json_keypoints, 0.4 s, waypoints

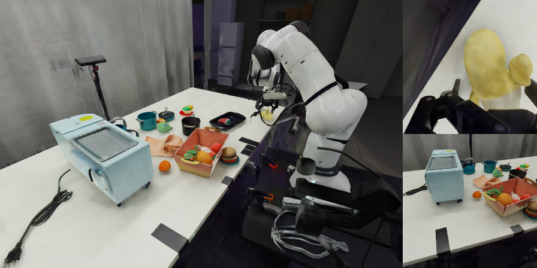R 260 -595 26, -2 0 -100, 89 45 -2, 88. Camera 163 689 598, 36 -78 -52, -91 -42 0
{"arm": {"points": [263.0, -595.5, 146.4, 212.2, -619.4, 27.4, 308.7, -571.3, 25.4]}}

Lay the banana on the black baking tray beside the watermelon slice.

{"arm": {"points": [263.4, -596.3, 145.3, 214.9, -620.2, 25.4, 311.3, -572.0, 25.2]}}
